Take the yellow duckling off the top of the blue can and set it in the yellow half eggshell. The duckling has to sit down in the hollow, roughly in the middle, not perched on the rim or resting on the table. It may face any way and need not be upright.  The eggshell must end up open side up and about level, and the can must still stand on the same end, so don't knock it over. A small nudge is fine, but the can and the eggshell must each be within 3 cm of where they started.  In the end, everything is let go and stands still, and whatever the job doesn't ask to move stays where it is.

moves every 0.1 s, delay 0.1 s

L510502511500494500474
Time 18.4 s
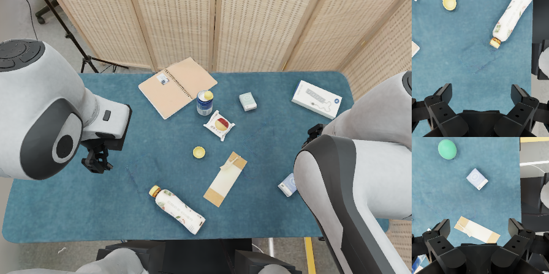C568 R565636286501600501490501400085e555551168 L443637296500600497490497401085e431551181

L520505522500487500474
L520505522500487500476
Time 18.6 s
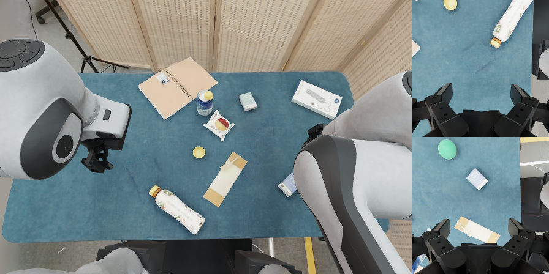C568 R565636286501600501490501400085e555551168 L443637297500600498492498400076e432551181

L527509528499487500491
L530511533498487500500
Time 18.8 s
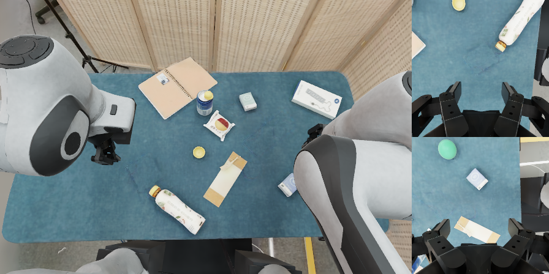C568 R565636286501600501490501400085e555551168 L446637300500600499498499400059e432550183

L534513539498485499500
L528511532498488499500
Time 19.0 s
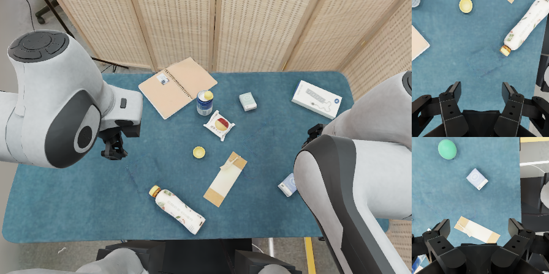C568 R565636286501600501490501400085e555551168 L450638303499600500504500400059e434548188

L529512534497488499500
L530513535498487499500
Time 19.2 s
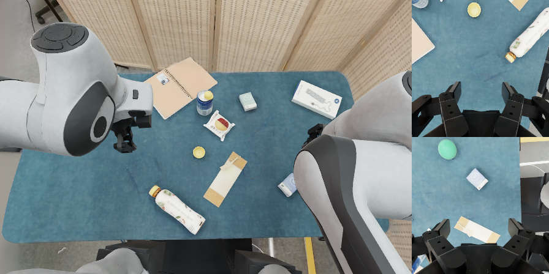C568 R565636286501600501490501400085e555551168 L454639308499600500510500400059e435546194

L534513539498485498500
L528511532498488498500
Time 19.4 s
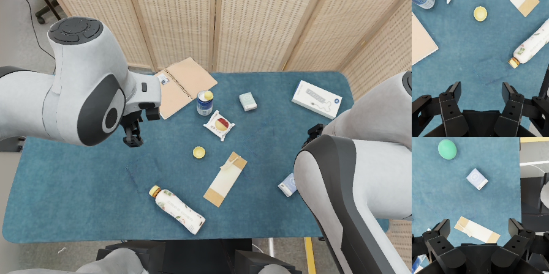C568 R565636286501600501490501400085e555551168 L458640312499600500515500401059e436544199

L528512533498487498500
L529513535498486499500
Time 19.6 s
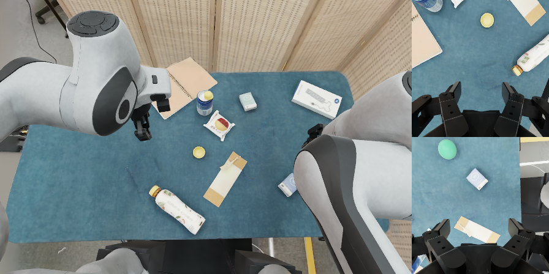C568 R565636286501600501490501400085e555551168 L461641316499600500520500402059e437544204

L532514538499485499500
L527512531499488499500
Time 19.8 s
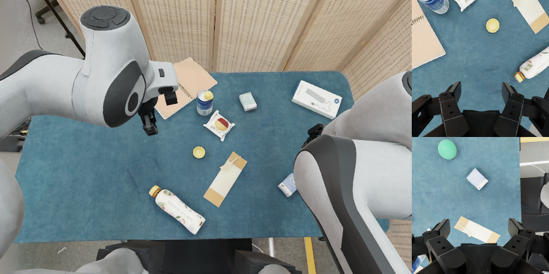C568 R565636286501600501490501400085e555551168 L465642321499600499527500404059e438543210

L528514533499488499500
L527515535499487499500
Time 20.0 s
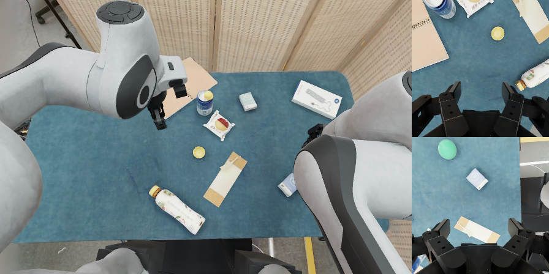C568 R565636286501600501490501400085e555551168 L470643325500600499532500405059e439543216

L530516539499485500500
L523514533499488500500
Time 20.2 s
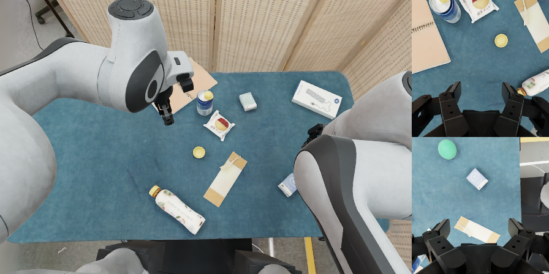C568 R565636286501600501490501400085e555551168 L474645329501600500538499408059e440543221

L524516535499488501500
L524517537500488502500
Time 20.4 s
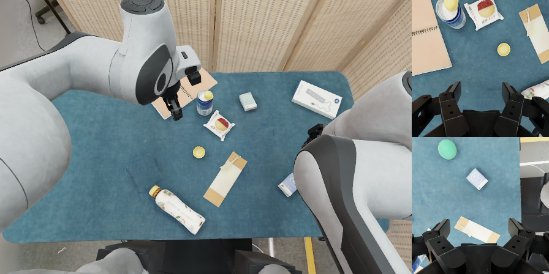C568 R565636286501600501490501400085e555551168 L478646333502600499544498410059e441543227

L527518541500486502500
L522515533500489502500
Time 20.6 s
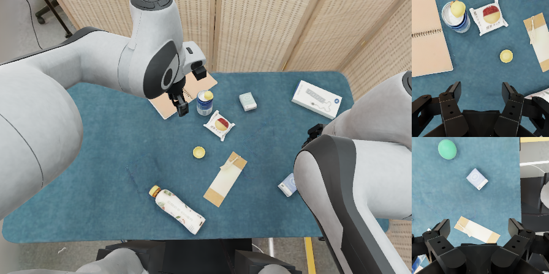C568 R565636286501600501490501400085e555551168 L481648337502600499549498413059e441544232

L524518534500489502500
L525520536500488502500
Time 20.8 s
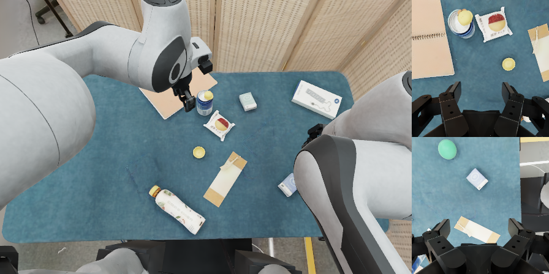C568 R565636286501600501490501400085e555551168 L485649342502600499554498416059e442546238

L529522539500487502500
L525519532500490502500
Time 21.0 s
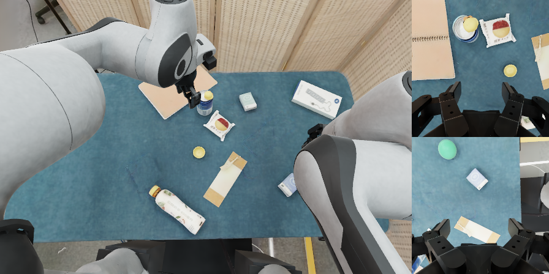C568 R565636286501600501490501400085e555551168 L488651346502600499559498419059e443547243

L526522533500489502500
L525523532500489502500
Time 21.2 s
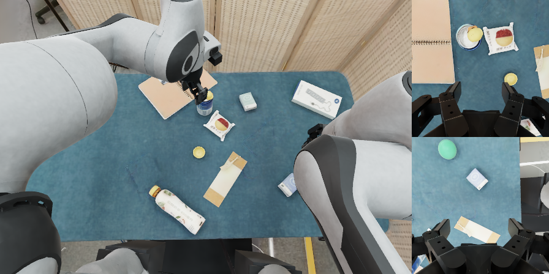C568 R565636286501600501490501400085e555551168 L492654350502600499563498422059e444550248

L523523532501488502500
L521522530501490502500
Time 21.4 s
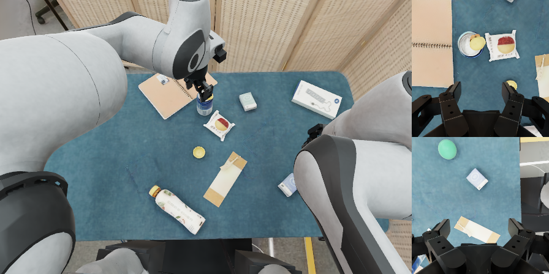C568 R565636286501600501490501400085e555551168 L495656353502600499567498426059e445552253

L515518524501492502500
L511516521501492502500
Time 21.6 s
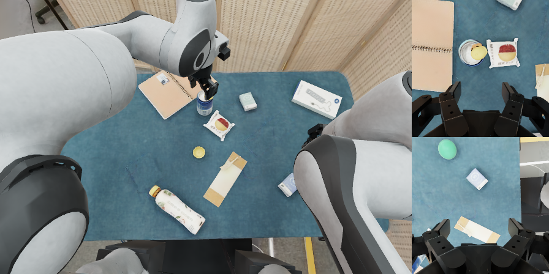C568 R565636286501600501490501400085e555551168 L498658356502600499570498429059e446554256

L508515518501492503500
L506514516501492503500
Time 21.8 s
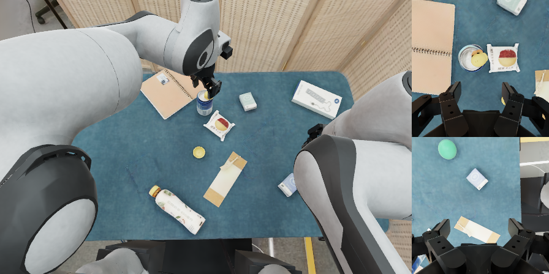C568 R565636286501600501490501400085e555551168 L500660359502600498573497432059e447556260

L506513515501493503500
L505513514501494503500
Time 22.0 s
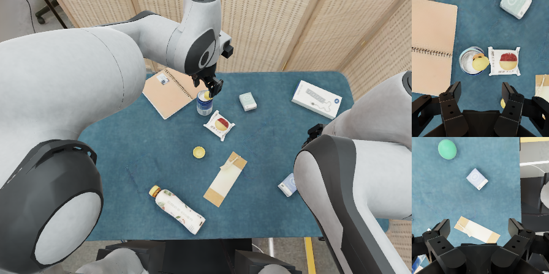C568 R565636286501600501490501400085e555551168 L501661360502600498575497434059e448557261

L505513513502494503500
L504513513502494503500
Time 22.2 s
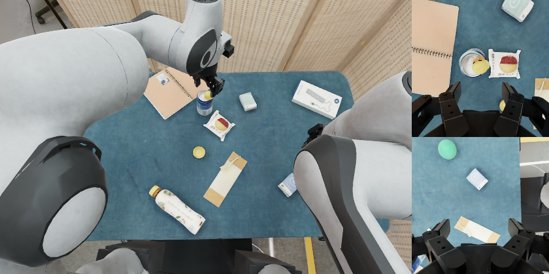C568 R565636286501600501490501400085e555551168 L502662361502600498577497436059e449558262

L504512512502494503500
L503510511501496503500
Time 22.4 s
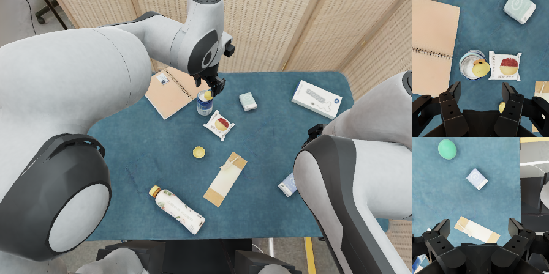C568 R565636286501600501490501400085e555551168 L503664362502600499579498438059e449559263

L502508510501497502500
L500507508501498502500
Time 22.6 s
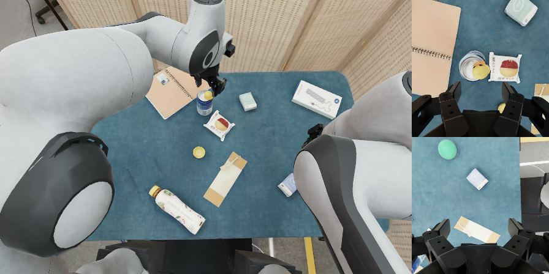C568 R565636286501600501490501400085e555551168 L504664363502600499579498439059e449560264

L499506507501498503500
L499506506501498503500
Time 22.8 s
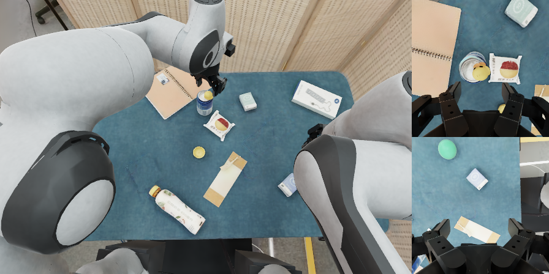C568 R565636286501600501490501400085e555551168 L504664363502600499580498440059e450560265

L500506506501499503500
L500506505
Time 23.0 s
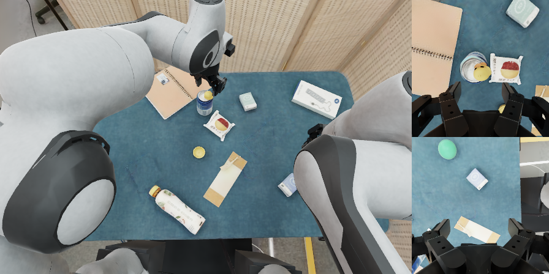C568 R565636286501600501490501400085e555551168 L504665363501600499580498440059e450560265

L500505503
L500503502
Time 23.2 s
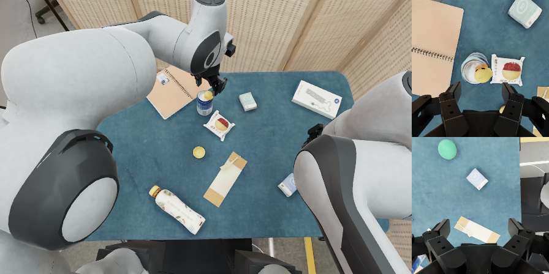C568 R565636286501600501490501400085e555551168 L504666364500600500580500440059e450561265

hold
L499498500
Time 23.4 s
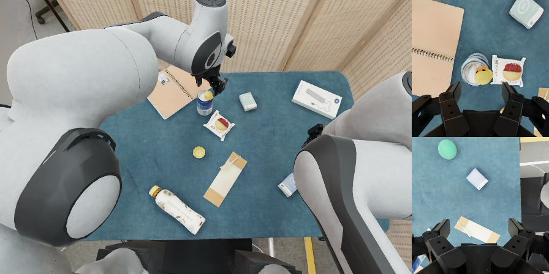C568 R565636286501600501490501400085e555551168 L504666365500600500580500440059e451561266

L499497499
L499498498
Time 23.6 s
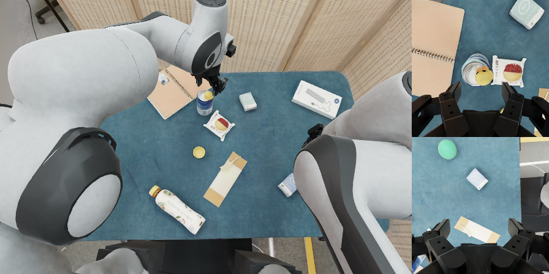C568 R565636286501600501490501400085e555551168 L504666365500600500580500440059e451561266

L499499498
L499499498
L499499498
L499499498
L499499498
L499499498
L499498498
L499498498
L499498498
L499498499
L499499499
hold
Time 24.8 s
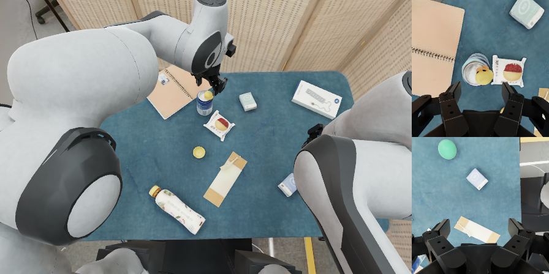C568 R565636286501600501490501400085e555551168 L504666365499600500580500440059e451561266

hold
hold
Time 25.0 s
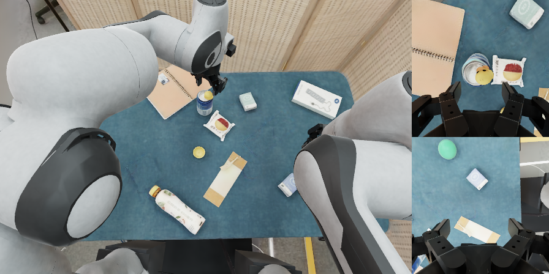C568 R565636286501600501490501400085e555551168 L504666365499600500580500441059e451561266

hold
L503507500500497500500
L505513501500494500500
L506513502500494499500
L506516504501494499500
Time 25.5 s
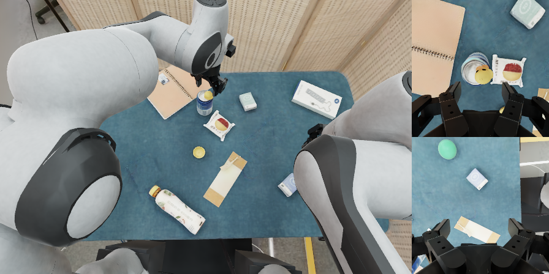C568 R565636286501600501490501400085e555551168 L504667364499600499582500443059e451561266

L506518506501494499500
L506520507501494499500
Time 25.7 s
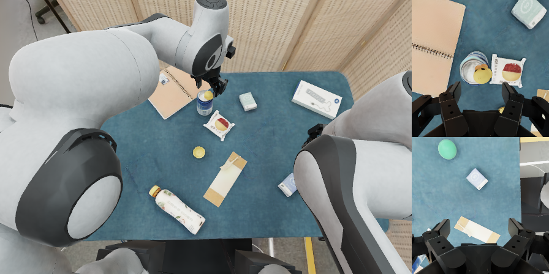C568 R565636286501600501490501400085e555551168 L504668363499600499583500445059e451561266

L506518507501495499500
L506518508501494499500
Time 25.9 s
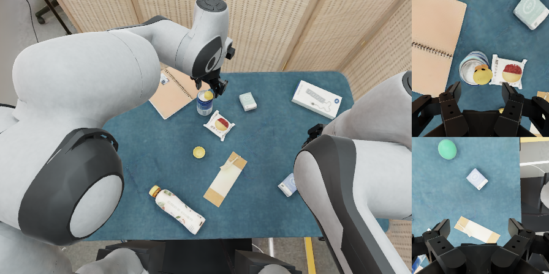C568 R565636286501600501490501400085e555551168 L504669363499600499585500447059e451562266

L506518508501493499500
L505516508502493499500
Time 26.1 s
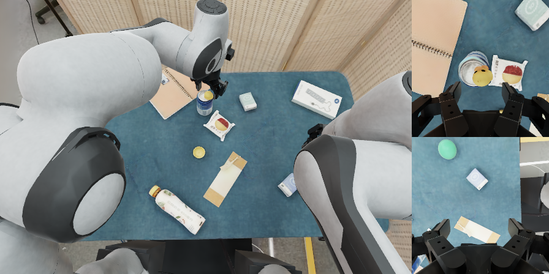C568 R565636286501600501490501400085e555551168 L504671363499600499586500449059e452562267

L505515506502495499500
L504514505501497499500
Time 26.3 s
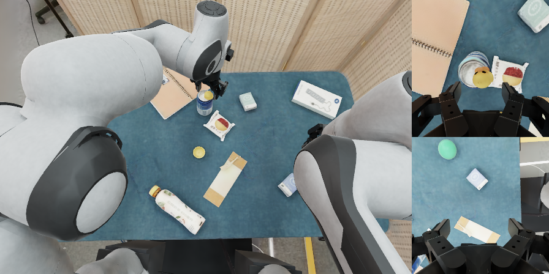C568 R565636286501600501490501400085e555551168 L504672363499600499587500452059e452563267

L504512505
L504510506
